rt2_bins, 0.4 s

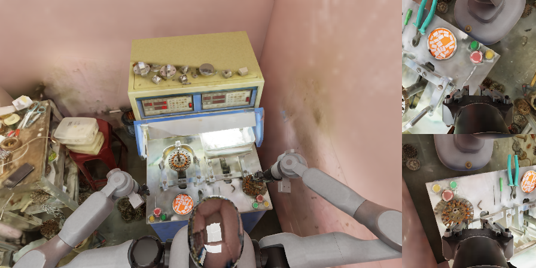R 360 -214 148, 18 34 -92, 1 94 35, 31. L 292 312 89, 17 -13 -98, -62 76 -21, 24. Camera -92 29 1226, 56 2 -83, 2 -100 -1

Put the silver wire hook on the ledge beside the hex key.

0 128 113 137 142 138 131 176 133 118 111 143 141 73 198
